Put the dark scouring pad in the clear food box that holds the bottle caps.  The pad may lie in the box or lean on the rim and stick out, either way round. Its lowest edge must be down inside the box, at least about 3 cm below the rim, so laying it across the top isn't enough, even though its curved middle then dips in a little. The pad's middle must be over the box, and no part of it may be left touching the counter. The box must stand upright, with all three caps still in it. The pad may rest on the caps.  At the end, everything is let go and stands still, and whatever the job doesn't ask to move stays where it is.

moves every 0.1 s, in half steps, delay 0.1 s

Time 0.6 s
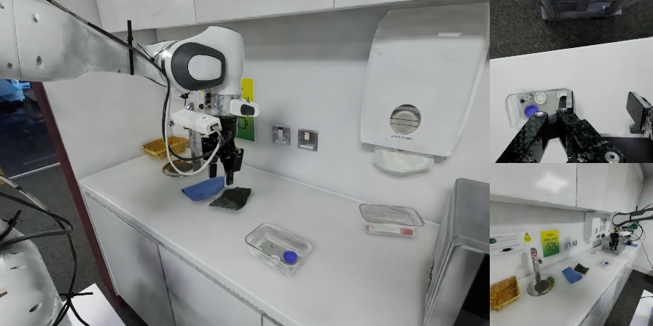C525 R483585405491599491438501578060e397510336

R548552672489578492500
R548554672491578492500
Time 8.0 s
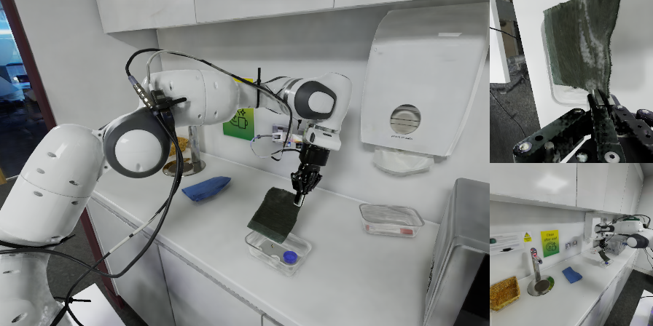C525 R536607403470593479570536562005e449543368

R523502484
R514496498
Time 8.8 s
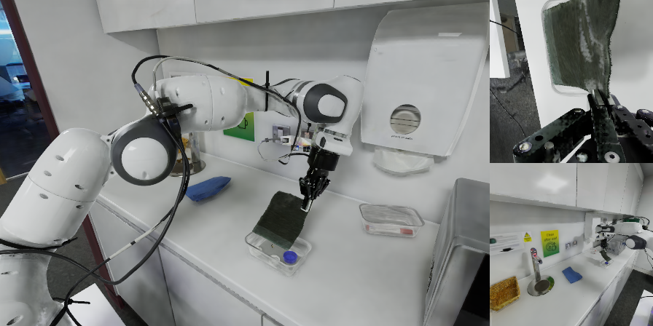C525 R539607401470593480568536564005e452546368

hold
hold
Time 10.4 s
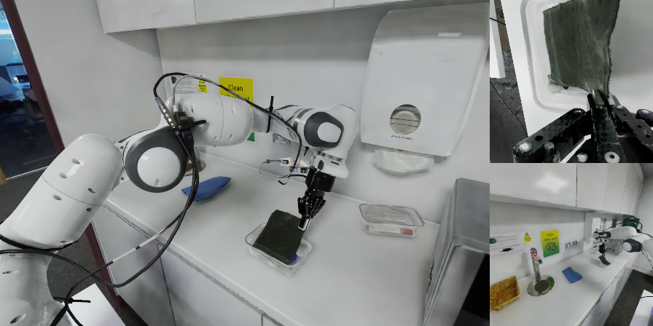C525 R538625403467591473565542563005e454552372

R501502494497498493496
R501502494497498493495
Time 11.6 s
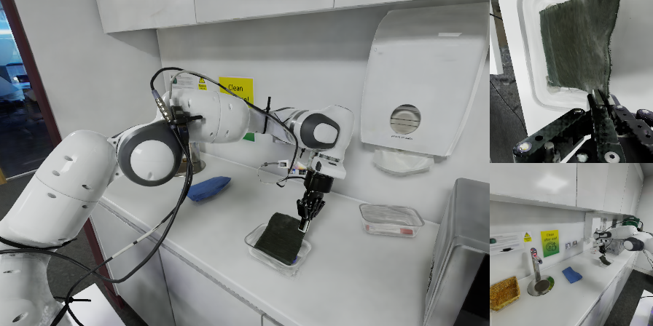C525 R538625402470591472565541564005e451549371

R504498503
R504498503
R504498503
R504498503
R504498503
R502498502
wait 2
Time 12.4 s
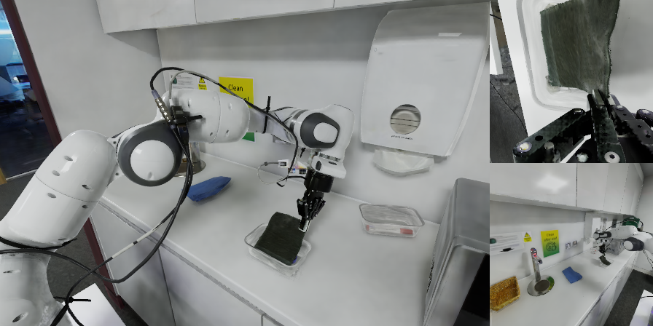C525 R538625402470591472565541564005e451549371

R500502502500500502531
R500502500500500502531
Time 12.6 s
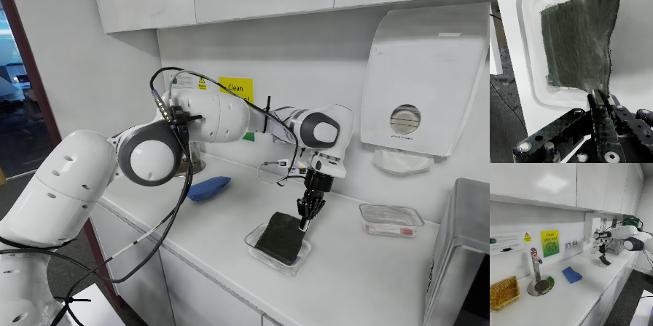C525 R538625402470591472566541564006e451549371

R500502500500500502528
R500504500498500502518
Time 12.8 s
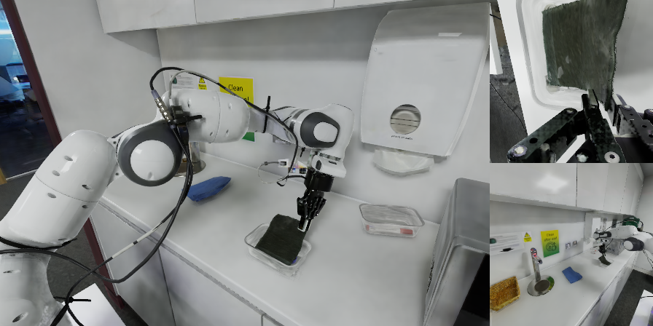C525 R538625402470591472566541564026e451549371

R500504500498502502509
hold
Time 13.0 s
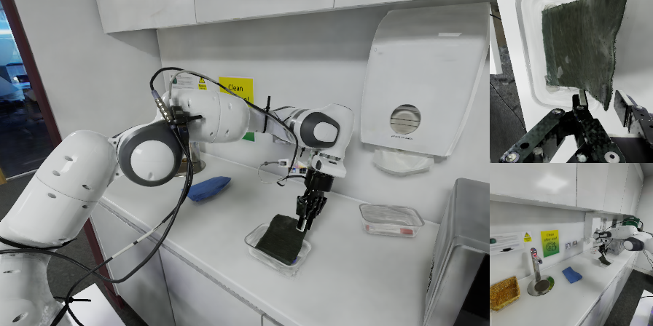C525 R538625402470591472566541563035e452549372

hold
hold
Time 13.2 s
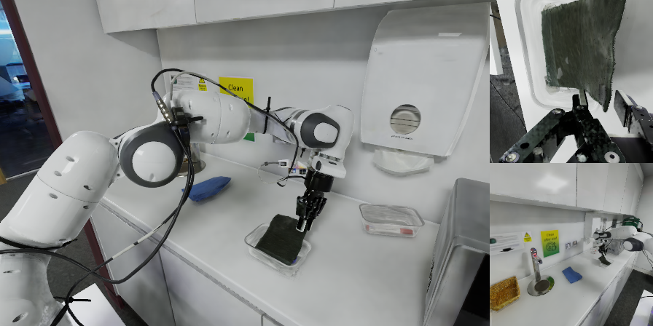C525 R538625402470591472566542563035e452550372

hold
hold
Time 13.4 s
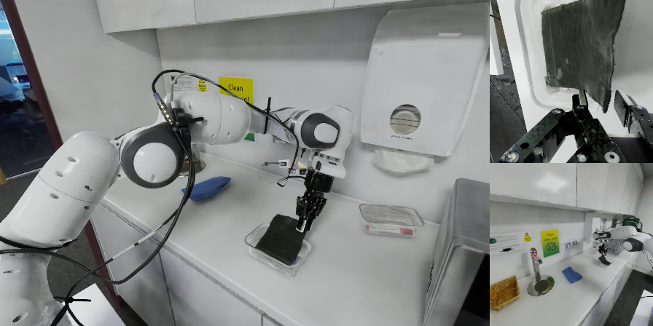C525 R538625402470591471566542563035e452550372

hold
hold
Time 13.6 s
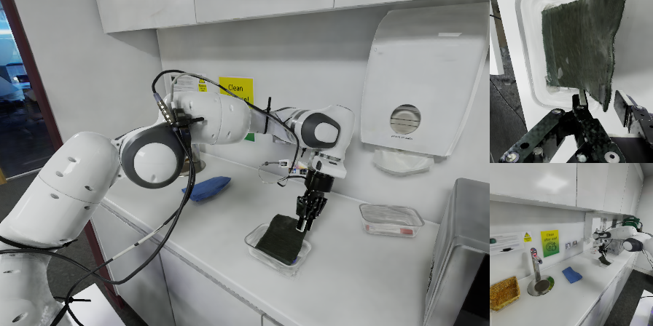C525 R538625402470591471566542563035e452550372

R501488504502500498517
R505476507505500497517
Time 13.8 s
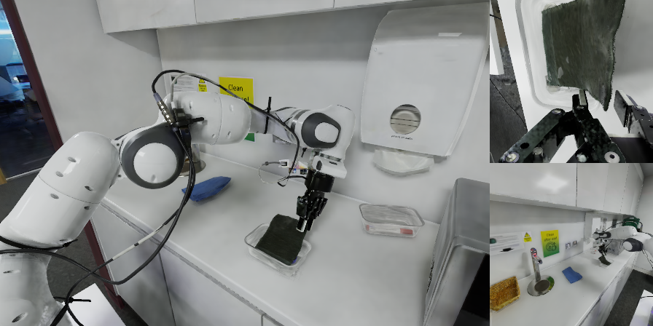C525 R538625402470591472566542563038e452550372

R512448514510500491515
R515426517514500486505
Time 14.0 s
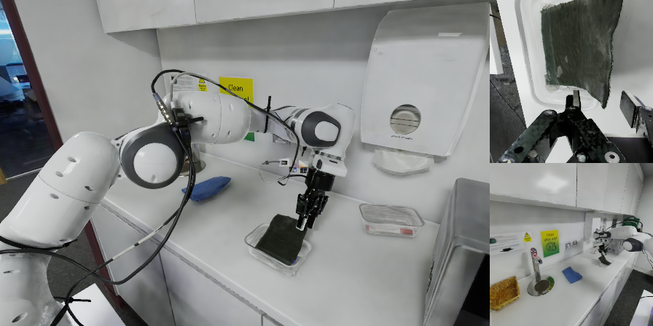C525 R539623403471592472566540563053e452550372

R513406518519500483500
R509396518521500481500
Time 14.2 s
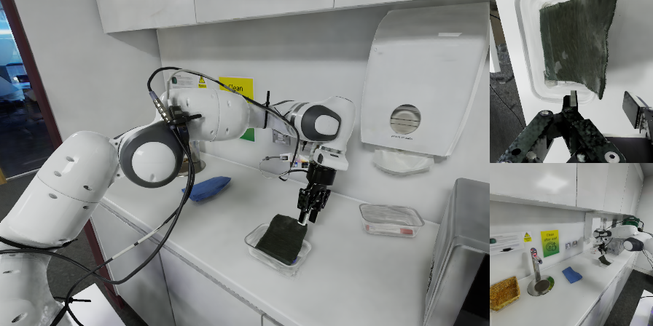C525 R541617404475593474568536564053e451548371

R506414515521500483500
R500436510519500485500
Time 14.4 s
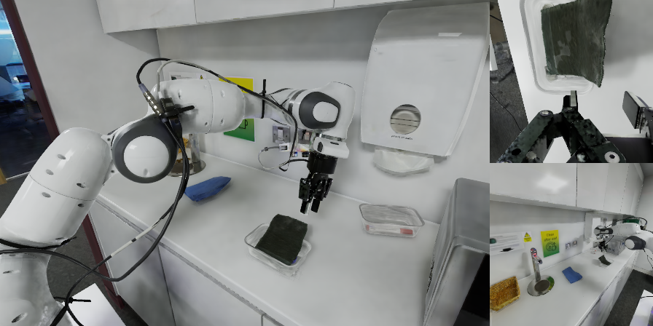C525 R542608405479595478569530565053e449544369

R495470505513500492500
R491494505511498496500
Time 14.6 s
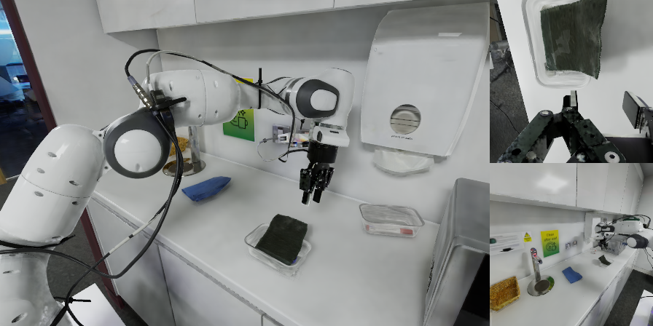C525 R543604405482596481570526566053e448542368

R491508505509498497500
R491512505508498499500
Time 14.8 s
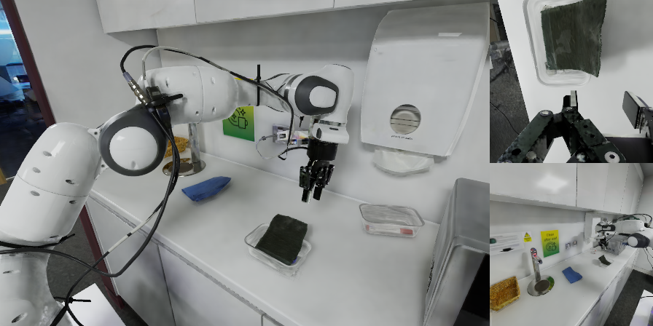C525 R543603405482597481571526566053e447541368

R491510507506498499500
R491506507506498499500
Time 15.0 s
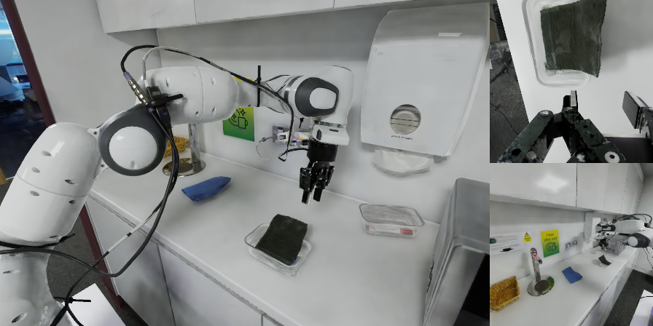C525 R543604405483597482571525566053e447540368

R489504504
R488508498
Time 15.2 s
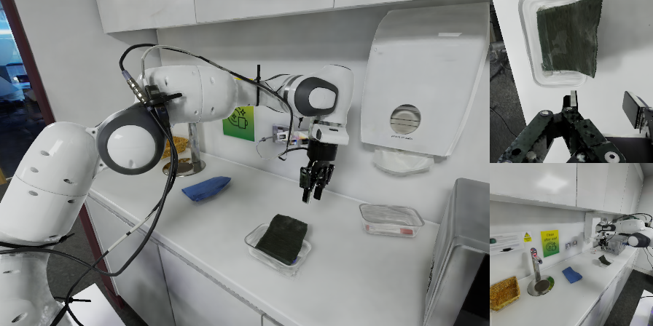C525 R543603406484597483571523567053e446539367

R489514494
R493516493
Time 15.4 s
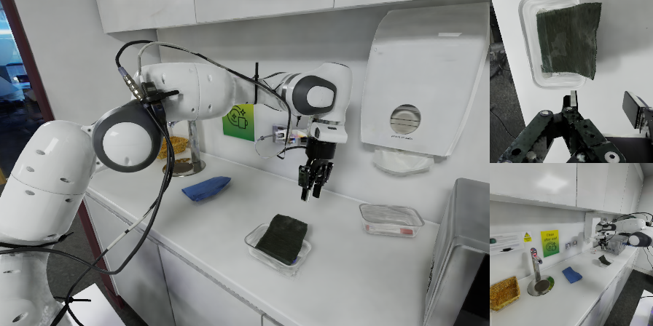C525 R542603406484597484571523567053e445538367

R497514493
R500506498
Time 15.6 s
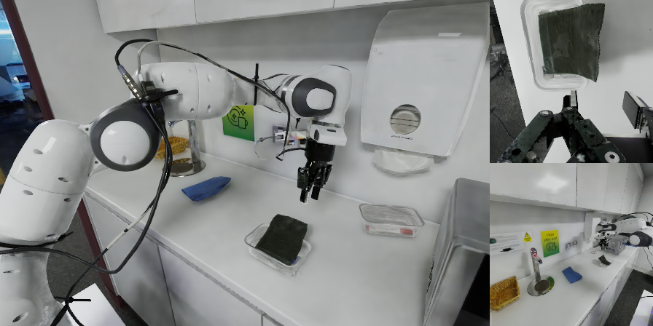C525 R541605406483597484570524567053e445538367

hold
R504498503
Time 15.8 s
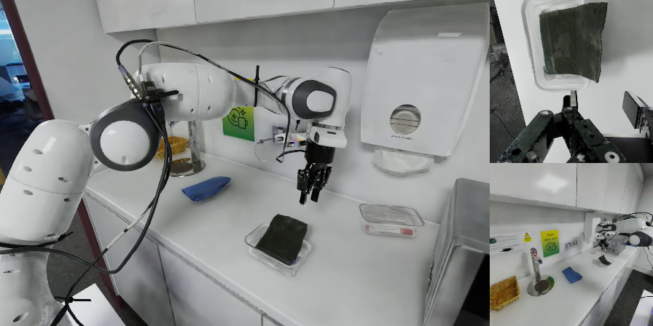C525 R541605405482597484570524567053e445538367

R504498503
R504498501
R504498501
R504498501
R504498501
R504498501
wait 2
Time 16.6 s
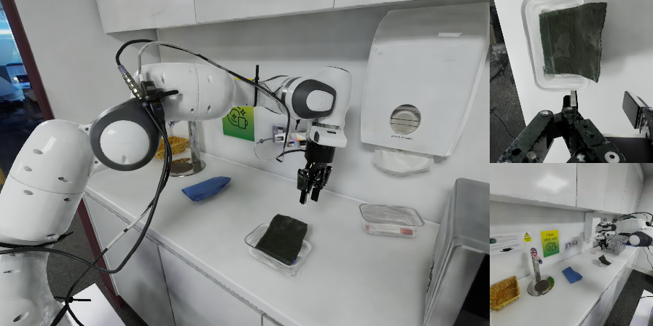C525 R541605406483597484570524567053e445538367

hold
hold
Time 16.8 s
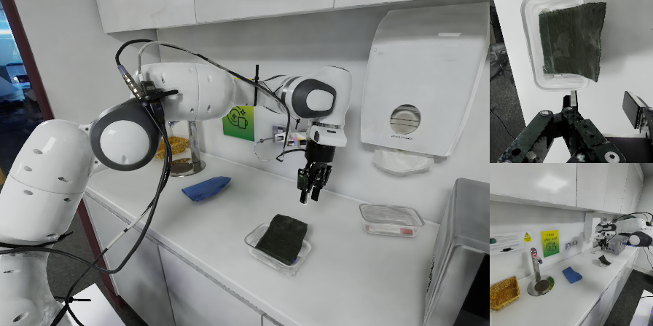C525 R542605406483597484570524567053e445538367

hold
hold
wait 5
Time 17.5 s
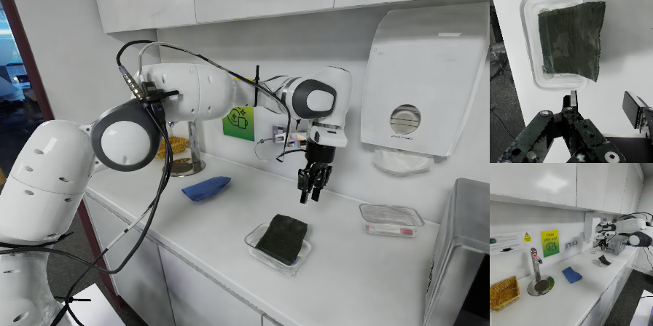C525 R542605406483597484570524567053e445538367

hold
hold
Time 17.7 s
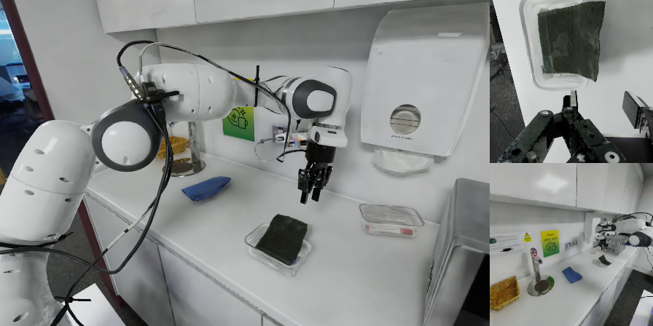C525 R542605406483597484570524567053e445538367

hold
R496498499
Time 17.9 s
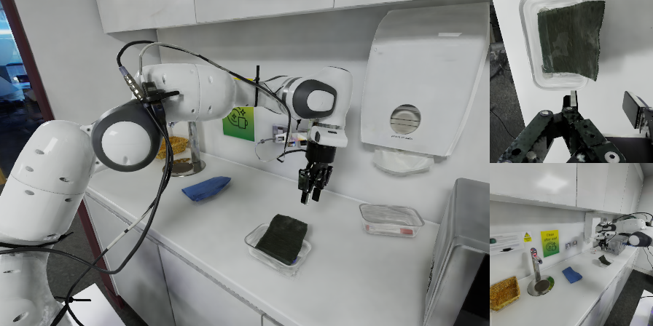C525 R542605406483597484570523567053e445538367

done
